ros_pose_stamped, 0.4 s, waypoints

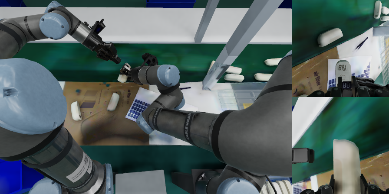R 514 96 148, 44 62 -65, -20 -63 -75, 39. L 569 132 195, -18 -69 -70, -19 -68 71, 18. Camera 88 -10 774, 43 0 -90, 0 -100 0
right_pose: {position: {x: 0.5138, y: 0.0963, z: 0.1483}, orientation: {x: -0.888, y: 0.186, z: -0.167, w: 0.386}}
right_gripper: {position: 0.0395}
left_pose: {position: {x: 0.5687, y: 0.1318, z: 0.1952}, orientation: {x: 0.915, y: -0.123, z: -0.050, w: 0.381}}
left_gripper: {position: 0.0181}

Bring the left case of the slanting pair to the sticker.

right_pose: {position: {x: 0.5077, y: 0.0984, z: 0.1520}, orientation: {x: -0.889, y: 0.171, z: -0.170, w: 0.390}}
right_gripper: {position: 0.0004}
left_pose: {position: {x: 0.5687, y: 0.1319, z: 0.1952}, orientation: {x: 0.915, y: -0.123, z: -0.050, w: 0.382}}
left_gripper: {position: 0.0081}
